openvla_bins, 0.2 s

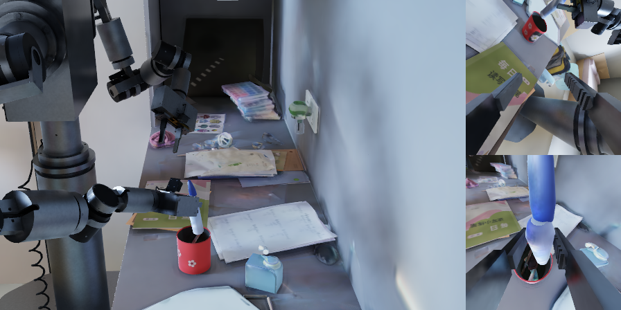R -96 115 1316, 53 11 84, 84 9 -54, 26. L -181 -32 1569, -11 87 -48, -58 -45 -68, 53. Camera 818, 0 -92 -40

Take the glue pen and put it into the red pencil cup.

129 133 129 128 128 128 88 128 128 128 128 128 128 170
